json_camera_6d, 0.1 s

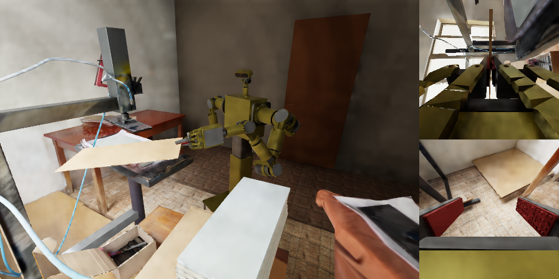R -440 263 1832, -65 75 -13, -51 -30 81, 83. L -132 18 881, -93 22 -28, 10 92 38, 3. Base. Camera 774, 0 -94 -34
{"right": {"position": [-0.440, 0.263, 1.832], "rotation": [-0.566, -0.589, -0.576, -0.509, -0.300, 0.807], "gripper": 0.083}, "left": {"position": [-0.132, 0.018, 0.881], "rotation": [-0.347, -0.328, 0.879, 0.103, 0.918, 0.383], "gripper": 0.003}, "base": [0.000, 0.000, 0.000]}

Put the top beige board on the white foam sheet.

{"right": {"position": [-0.440, 0.263, 1.832], "rotation": [-0.566, -0.589, -0.577, -0.509, -0.301, 0.807], "gripper": 0.083}, "left": {"position": [-0.133, 0.013, 0.907], "rotation": [-0.232, -0.349, 0.908, 0.109, 0.918, 0.381], "gripper": 0.000}, "base": [0.000, 0.000, 0.000]}
